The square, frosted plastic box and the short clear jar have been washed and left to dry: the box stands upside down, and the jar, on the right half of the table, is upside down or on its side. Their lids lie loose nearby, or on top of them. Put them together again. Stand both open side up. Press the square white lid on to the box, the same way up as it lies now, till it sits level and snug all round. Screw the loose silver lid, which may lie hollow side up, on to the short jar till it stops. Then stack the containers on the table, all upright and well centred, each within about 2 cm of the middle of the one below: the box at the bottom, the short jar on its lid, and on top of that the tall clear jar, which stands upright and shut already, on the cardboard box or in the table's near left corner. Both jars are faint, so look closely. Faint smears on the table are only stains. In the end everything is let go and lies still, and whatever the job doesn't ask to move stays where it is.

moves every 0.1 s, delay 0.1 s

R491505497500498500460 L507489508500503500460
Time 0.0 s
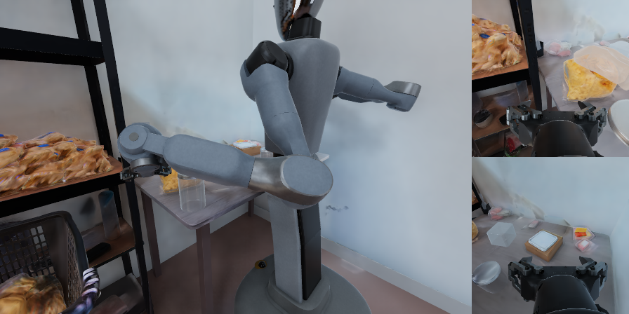C517 R581536579424559529537503593103e677505477 L423571417465559573590502543104e537546350

R481511494500496499460 L514479515499507500460
R475513492500494499460e506481514 L517473520498509501460e491478475
R474513491500494499460e507475516 L517475521498509501460e490473472
R477517490500495498460 L519478521498510500460
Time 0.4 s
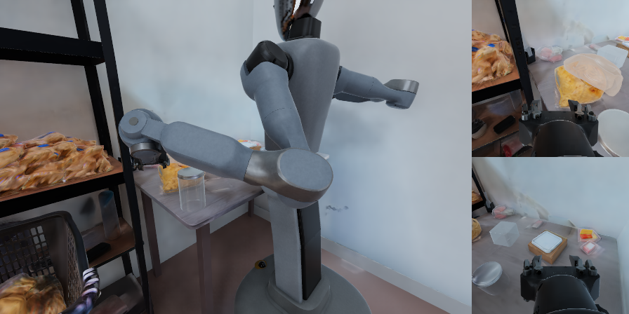C517 R574539577423559525533502595056e678502480 L428563423471559575594503534058e534542345

R485510492500497499460 L512487513499506500460
R485508493500496499466e503484513 L510488516499506501464e489481483
R480510494500495499479e503480520 L513486523498508500477e482475479
R476515490499494498493 L517483528497510500491
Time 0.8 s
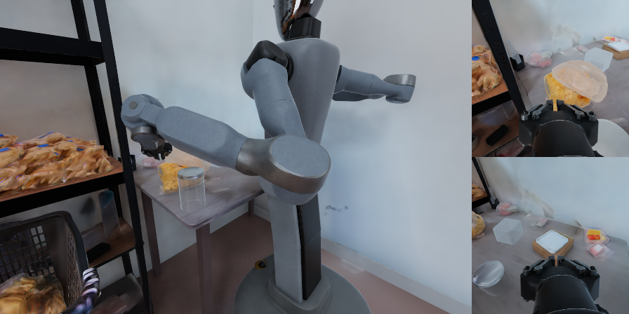C517 R567543575423560521528501596003e679497485 L433556430478560577597504524005e529535339

R486510493499497499500 L510490517499506500500
R485509494500497499500 L509491519499507500500e481484489
R480511494501496499500e499487521 L510489527499509500500e470478486
R474512490500494499500e498485528 L513488531498511501500
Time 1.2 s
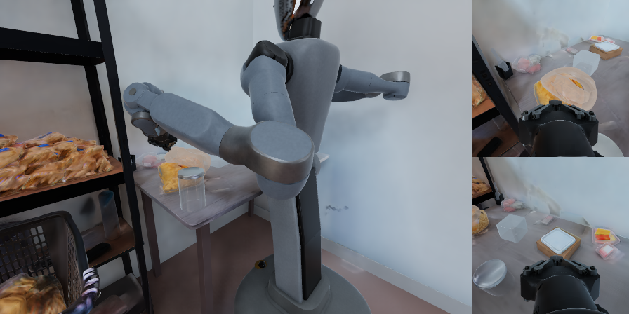C517 R560548572423562517523501597000e679493492 L438551439487562578599504513000e521529334

R486510492499496499500 L509494518499506500500
R486509493500497500500 L507494521499506500500
R481512493500496499500 L508494529499508500500e463479495
R475514491500494499500e493491531 L510491535499511501500e453472495
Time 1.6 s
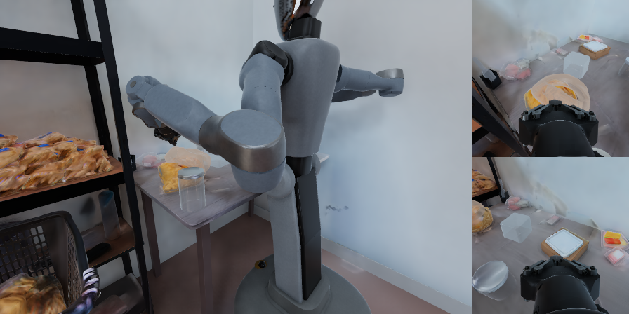C517 R553552570423563513518501598000e678490501 L442548450495563578600504502000e509524332

R484507495500496500500e496491520 L508498519498507500500
R487510494500497499500 L506499520498507500500
R482512494500496498500 L506498529499508501500
R476514491500495498500 L507497535499510501500e449465507
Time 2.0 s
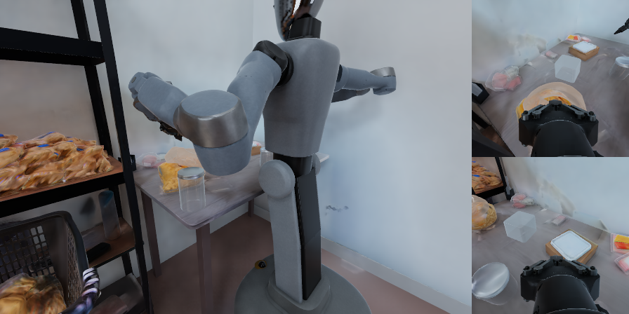C517 R544557566423564508511501599000e676487511 L446546462506565576599505488000e492514332

R486508496 L504499520499506500500e467468502
R486508495500497500500 L503504519497507500500
R481511494500496500500 L505504528498509500500
R476514492500494499500 L504502535498511501500
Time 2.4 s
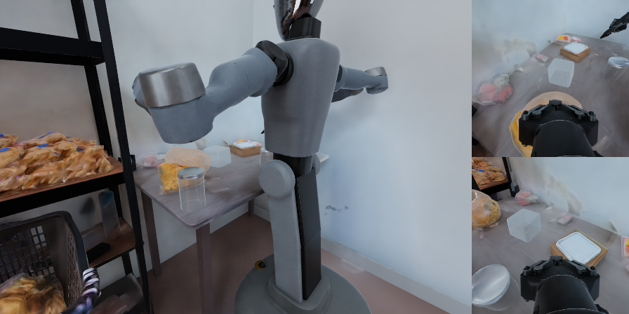C517 R538561565424564505507500600000e672486519 L448546471514566574597505478000e478503334

R486508496500497499500 L501503520499506501500
R486508497500497499500 L499505519499506501500
R481511495500496499500 L503508528499509500500
R476513492500495499500 L502509533497511502500
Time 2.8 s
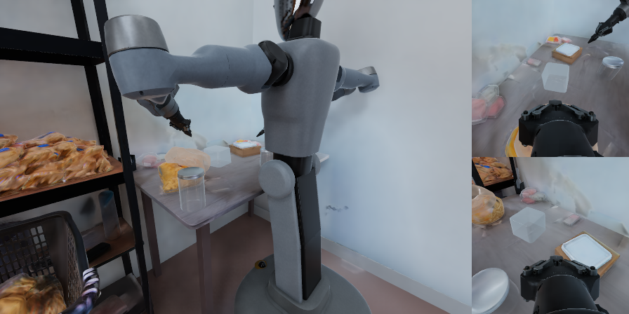C517 R531565562424565500501501600000e667484529 L451546483523566572594505466000e462486343

R486508496 L499509517497506501500
R487509496500497499500 L499512517497506500500e479474535
R481512495500496499500 L502514526498509500500e474473549
R477514492500494499500 L503516533498512501500
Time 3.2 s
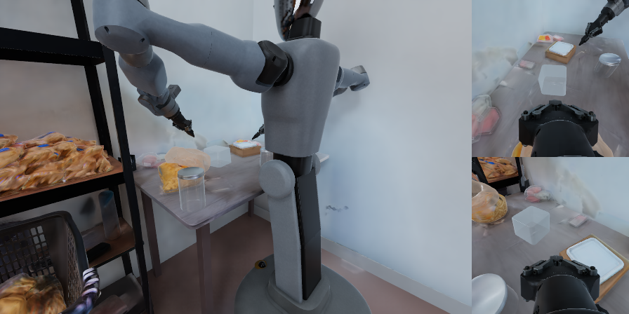C517 R522569559425566496495500600000e659482540 L453550495532568566588505452000e448465363

R488510496500497499500 L499512518498506500500
R488510497500497499500 L497514517498507500500
R481513494500496499500 L500518524499510500500
R477515492500495498500 L500521530498512501500
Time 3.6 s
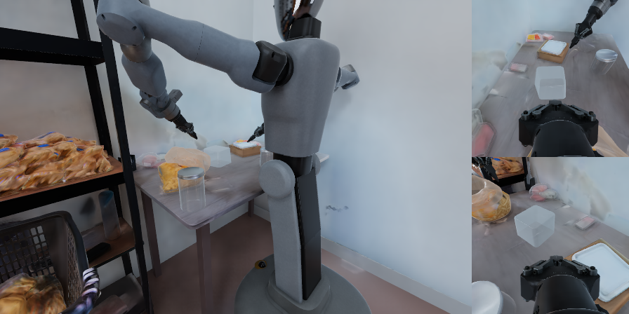C517 R515573557426567492489500599000e649479549 L454556504540570559580504440000e441459383

R478516492500495498500 L498525526498511501500
R477516493500495499500 L497527525498511501500
R478516494500495499500 L497528522498511501500
R479516494500495498500 L496529521498511501500
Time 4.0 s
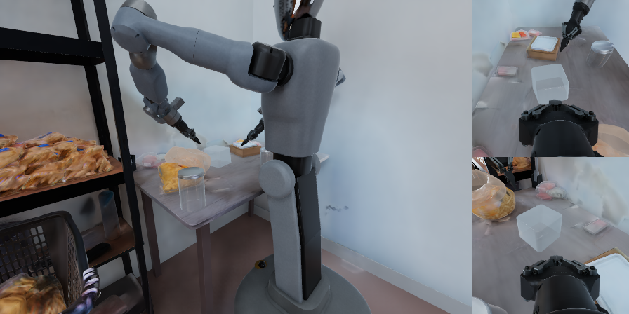C517 R507578554428568487483501598000e637478558 L455564513549571551570503429000e436460402

R478515494500496498500 L495532518498511501500
R478513494501496499500 L495532515498511501500
R486508497 L495520510499506501500
R489507498500498500500 L494516508500504501500e500517515
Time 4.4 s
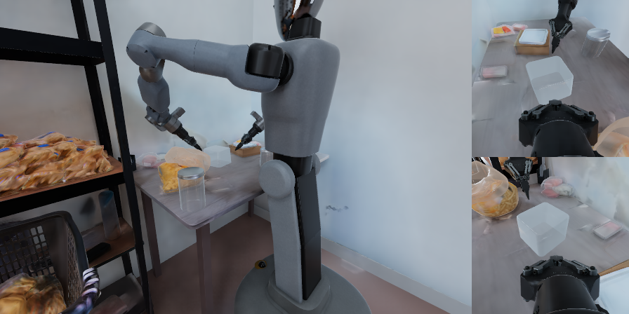C517 R499584551430570483477501597000e625478564 L455576519556573540558501418000e435468420

R489507498500498500500 L496516506500505501500e500518515
R489507497500497499500 L499518505499505500500
R491505498 L498513505499504500500
R492504499 L497511504499503501500
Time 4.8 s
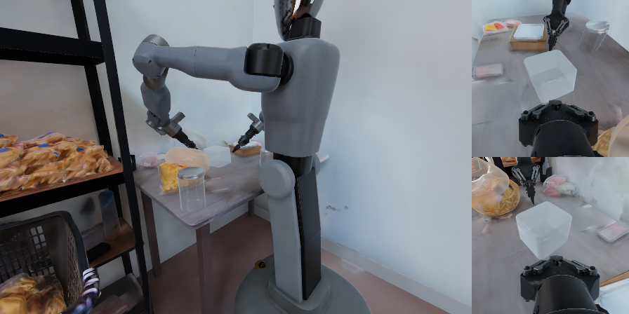C517 R495586550431570481474501596000e619479566 L454582521558573536552501415000e435473426

R494504498500499500500 L498509504500503501500
R495503499 L499507503
R496502499 L499506502500502500500
R496502499500499500500 L499505502
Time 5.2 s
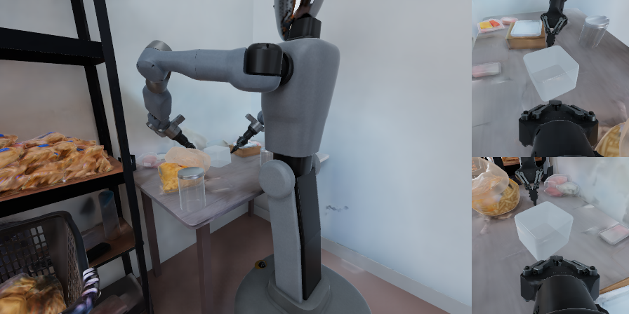C517 R493588550432570480473501596000e616479567 L454585522559574534549501413000e436476430

R496501499 L499505502500502500500
R496501499 L500506502
R496502498 L500505502499501500500
R497501499 L500503501
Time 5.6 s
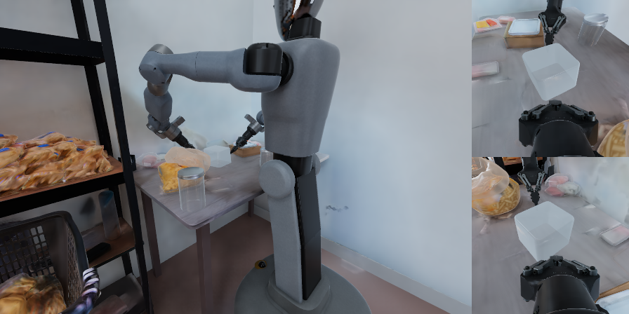C517 R491588549432570480472501596000e614479568 L454587523560574532547500412000e437478432

hold
hold
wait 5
R496506495 L509506505
R492512489 L517512509
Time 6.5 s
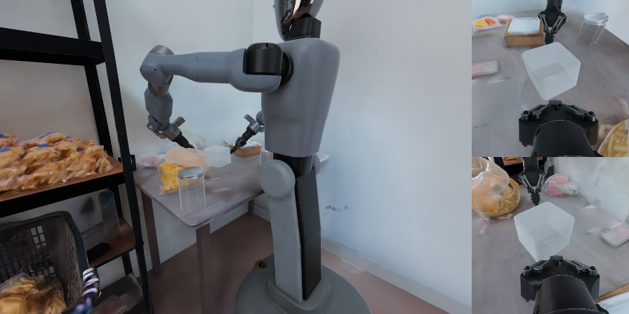C517 R490589549432570480472501596000e613480568 L454588523559574532547500412000e437479433

R494510486 L517509510
R496503488 L509504509
R500499489499500502500 L499500510
R504500487498500504500 L495500510
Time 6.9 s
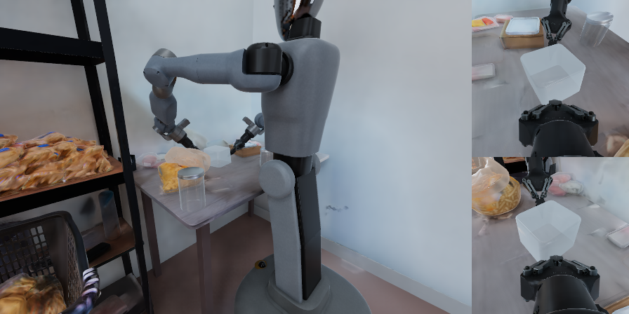C517 R488591545431570480472501596000e610482569 L459591527560574531546500411000e438481437

R507501487498500505500 L493500512
R508502486499501505500 L493500514
R507502484498501505500 L494500515
R507502482498501505500e500500500 L495500515
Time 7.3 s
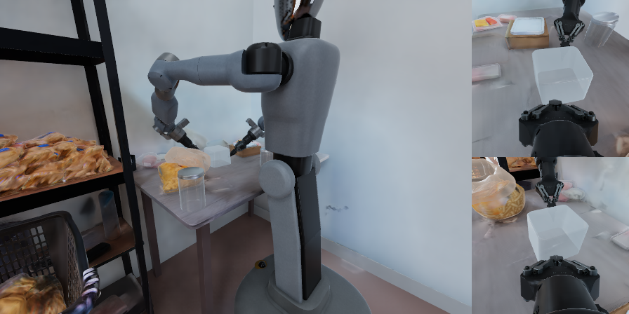C517 R489591540426564479473500596000e613484568 L457591532560574531546500411000e440483441

R504501484498501505500e497499501 L497500515501501500500
R503501483498500505500 L497500515
R500500485499500505500 L498500513
R502502486499500503500 L499500512
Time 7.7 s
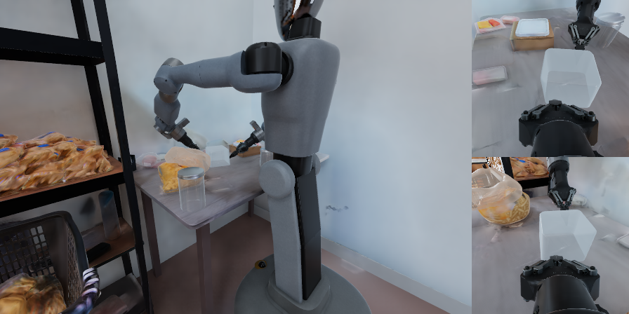C517 R490591535421557479475500597000e612485568 L456591538560574531545500411000e442487446

R501501489499500502500e491498502 L499500508
R500501492499500502500e489495503 L499500506
R506499501499500503500 L493498496
R512497510499501504500 L487495488
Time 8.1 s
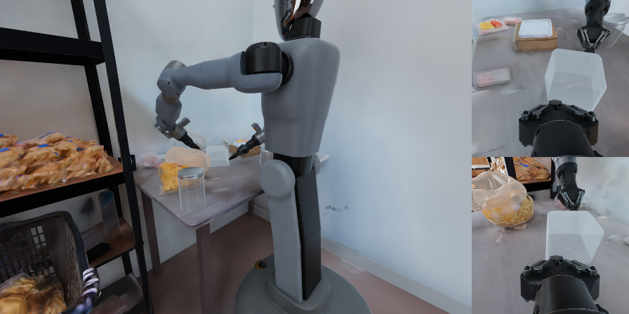C517 R490591531418553478475501597000e611485568 L456590540560573531545500411000e443488448

R513502518499502505500 L487490482
R510505517499502505500 L491488483
R508508516500501503500e496499501 L496489486
R505505510e492495502 L499494492
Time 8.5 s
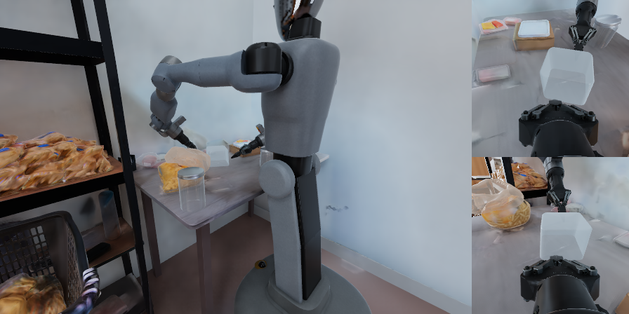C517 R494591536414547479477501597000e614486568 L452587534560573531546500411000e441485443

R503504508500500501500 L498495494
R502502507499500502500 L498495493
R504505508500501502500 L496494492
R503504506 L497495493
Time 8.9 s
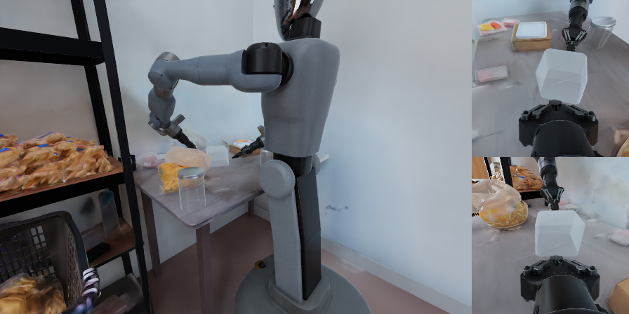C517 R495592540413544479477501597000e612486568 L452585532561573531546500411000e440482441

R503504505 L498496495
R502502504499500501500e495499501 L498497495
R502502504e495499501 L497497496
R502503504 L497496495
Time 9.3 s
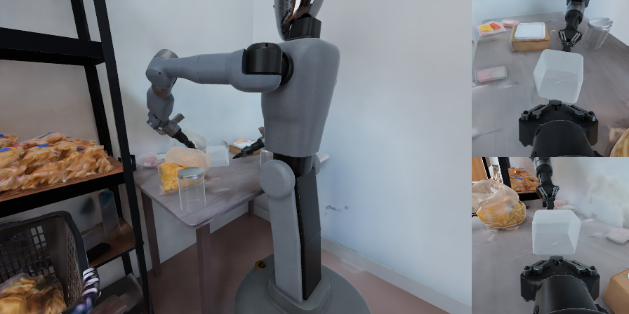C517 R496593541412543480478501598000e612486568 L452584530561573531545500411000e439481438

R501501505500500501500 L498497496
R501501502 L498498498
R501502500 L498499499
L498499499
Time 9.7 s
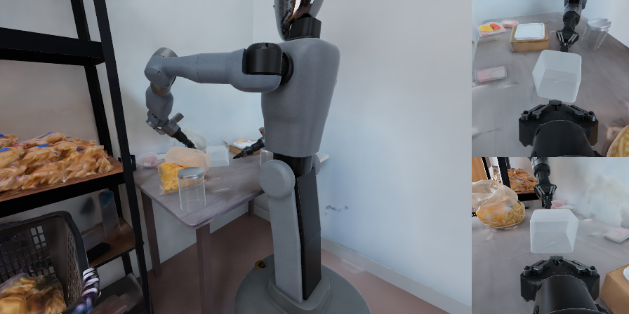C517 R496594543411542480478501598000e611486568 L451583529561573531545500411000e438480437

L498499499
L498499499
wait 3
R488504496 L510497507
R476508491 L521494514
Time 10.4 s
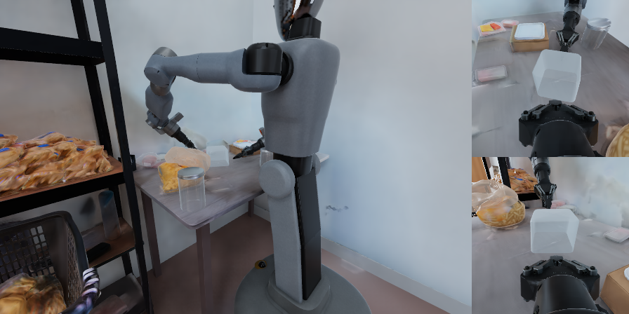C517 R495594543412542480478501598000e610487568 L451583529560574531546500411000e438479437

R477505492 L526495513
R486503497 L525498508
R495502501 L518495504
R498501500 L515489503
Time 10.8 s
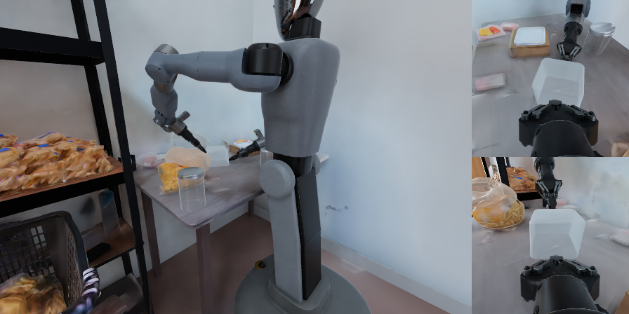C517 R488596540412542479478501597000e604489569 L459581533560574531546501411000e439477439

L515485503
L516485503
L518485504
R499498500 L519486504
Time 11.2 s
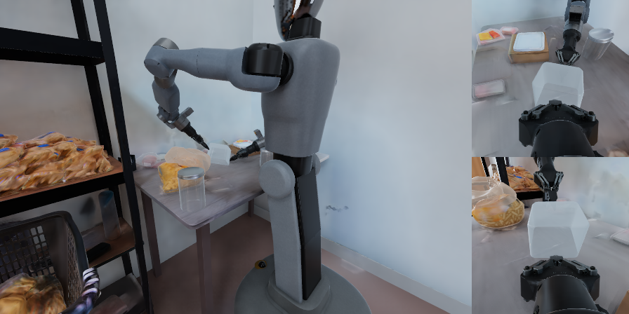C517 R488597540412542479478501597000e603489569 L463576534559574531546501411000e439472438

R500498500 L520487504
L520488503
R501498500e497497501 L521490503
R502498501e498496501 L522491503
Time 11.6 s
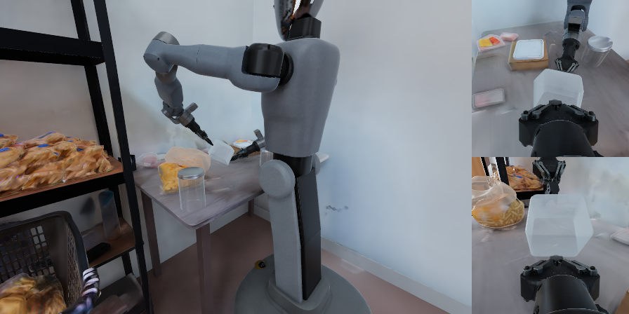C517 R489597540412542480478501598000e603489569 L470570536559574532546501411000e440468437

R502499501 L523491504
R502498501 L524491505
R504498501 L525492505
R506498502 L524492504
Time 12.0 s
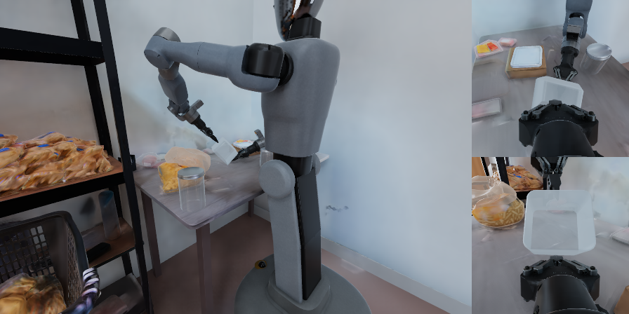C517 R489597540412542479478501598000e603489569 L477567538560574532546501411000e440466438

R510498503 L523494504e501500502
R513499504 L522496505e500502502
R517499506 L522499505
R520499507 L520502503
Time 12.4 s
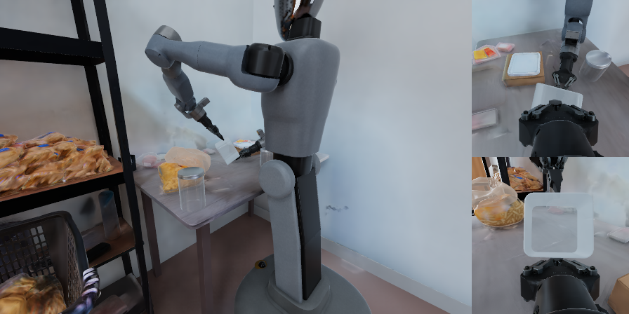C517 R493596541412542479478501597000e606488569 L485565540560574532546501411000e441464439

R517498507 L513493501
R513497505 L505484499
R514496505 L495479499
R518495506 L488479498
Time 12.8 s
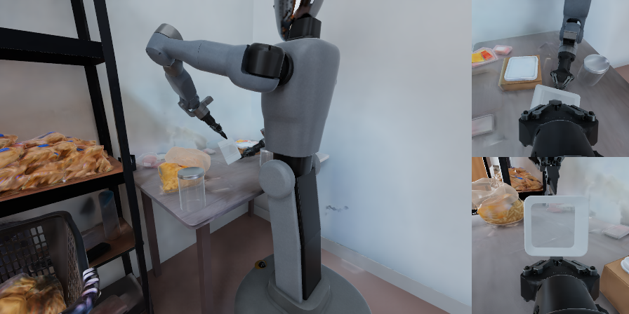C517 R499595544412542479478501597000e612486568 L488562540560574531545500411000e441463439

R520498507 L488489498500500500540
R518501506e520500494 L490497500500500500540
R518504506e517503495 L491502498500500500537
R519507508 L489504497500500500518
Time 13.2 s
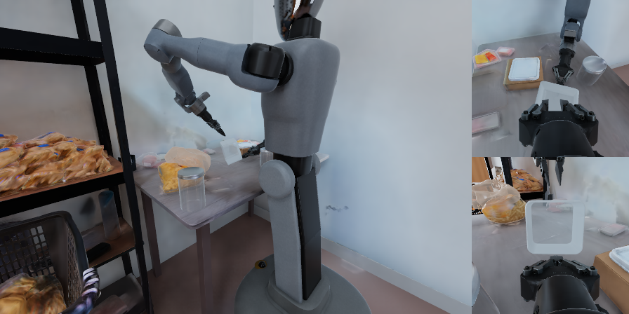C517 R506595546411542479477501597000e618485566 L484558540560574531545500411032e441461437

R522505508 L487505496500500500506
R528505508 L487505497
R531504508 L487506496
R531502508 L488506496
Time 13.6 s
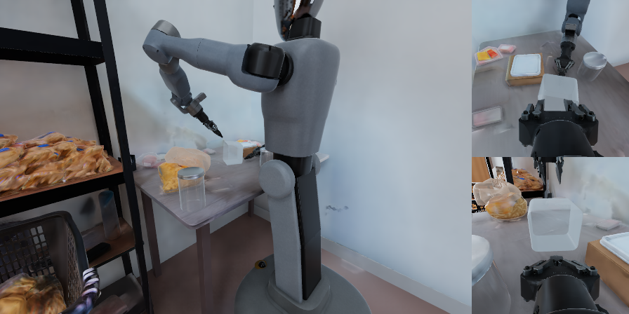C517 R515596548411541479477501597000e625485564 L479559538560574531545501411044e440462436

R529490508 L489507497
R526481508 L491507498
R519480505 L493507498e497510498
R509489502 L495511498e497512499
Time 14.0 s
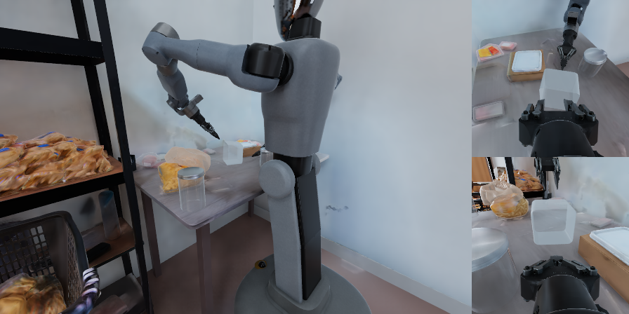C517 R526591552412542479478501597000e636482559 L474562537559574531545501411044e440464435

R503497500 L496515499
L499517499
L501515500
L503512501
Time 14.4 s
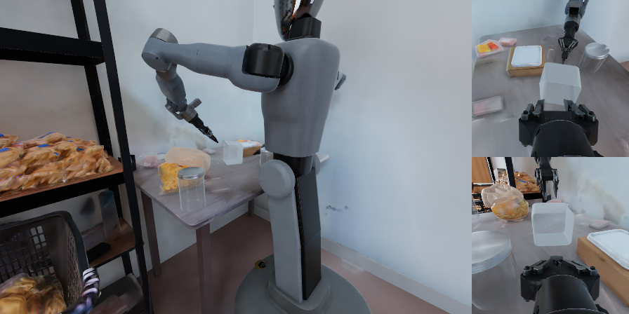C517 R527590552411542480478501598000e639481557 L473567537560574531546501411044e439468435

L502507501
L501506501
L502506501
L502507500
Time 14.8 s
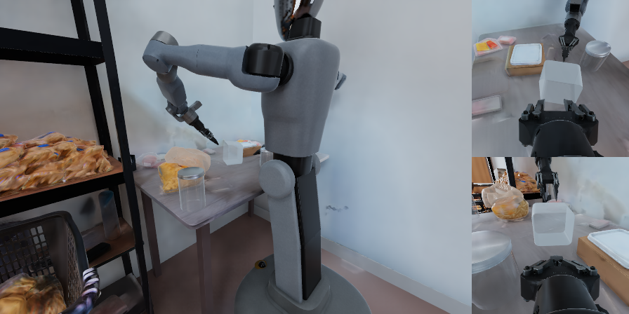C517 R527590552412542479478501598000e640481557 L474569537560574531546501411044e439469436

L502507500
L502507500
L502507500
Re504503498 L502506500
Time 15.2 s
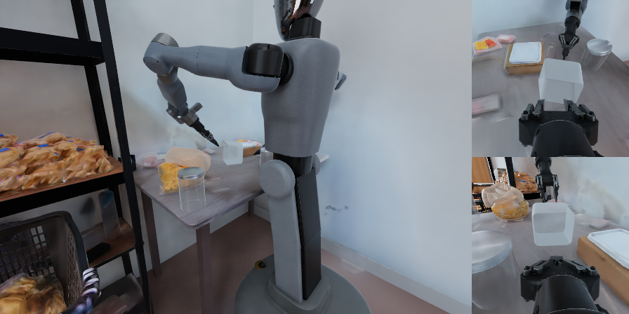C517 R527590552412542479478501598000e640481557 L474571537560574531546501411044e439470437

Re504503498 L502503500
L502502500
L501501501
hold
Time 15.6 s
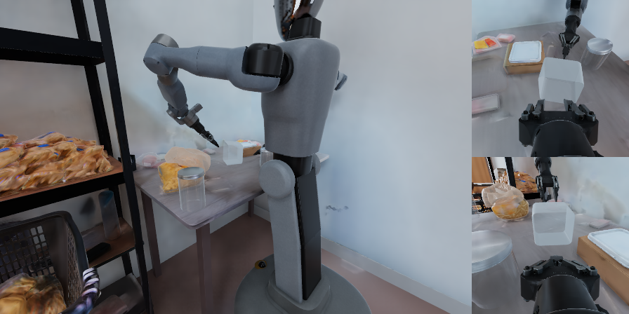C517 R527590551412542479478501598000e640481556 L474572537559574531546501411044e439471437

hold
L502501500
hold
hold
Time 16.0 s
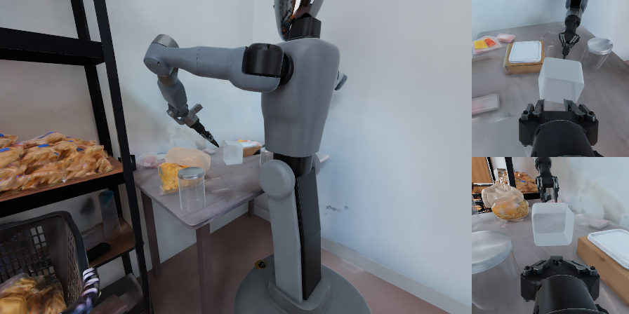C517 R527590552411542479478501598000e641481556 L474572537560574531546501411044e439471437

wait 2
R501485504 L506503492502501496500
R503471508 L512505485504502491500
R499475509 L509506487502501493500
R495479513499504496500 L513506484503501491500
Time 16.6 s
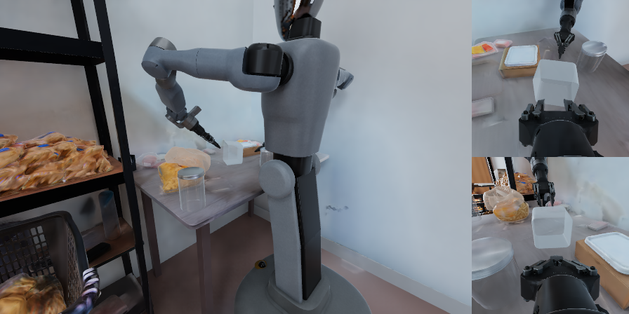C517 R529585553412543479478502597000e648480551 L477574534565569532544500410044e438474434

R496479520496508490500 L520505478506502487500
R493477517498506496500 L513509479503501491500
R492486514498506495500 L518510485503501492500
R495495517495509489500 L525508488506502489500
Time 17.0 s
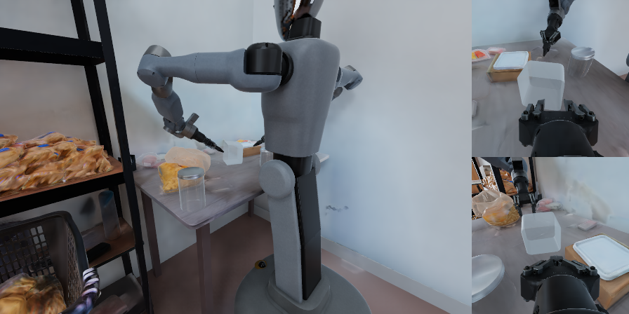C517 R528580560416553485488509599000e655481545 L484576527575556535542501409044e436482428

R493491515497506493500 L519512486503501491500
R493491514497506493500 L519514498500500497500
R495495518495509489500 L524512512
R492491515498506493500 L523511508
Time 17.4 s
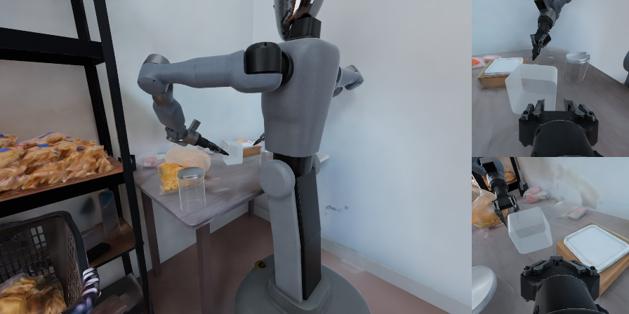C517 R527578565423562490500515599000e655481544 L491581525579550536541501409044e436487428

R492492515498506492500 L514508503
R494495520495509488500 L507506504
R490489524495510487500 L506504503500500500460
R492491526496511486500 L502502501500500500460
